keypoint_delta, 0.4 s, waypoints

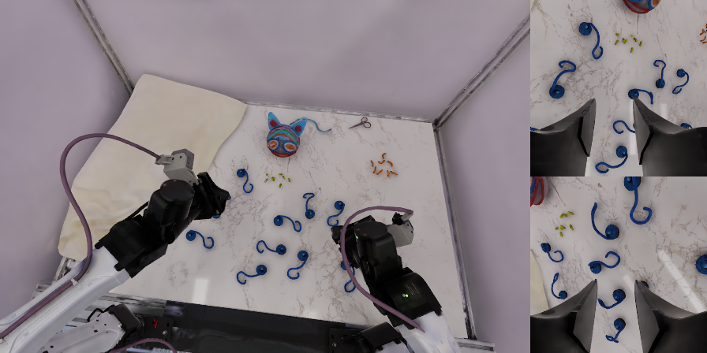R 198 707 183, 5 71 70, 58 56 -60, 39. L -112 646 266, 33 53 78, 89 -45 -6, 39. Camera 864, 1 90 44, 100 -1 0

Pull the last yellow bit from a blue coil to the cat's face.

R499505505499493505505499501 L501498503504496499496500500
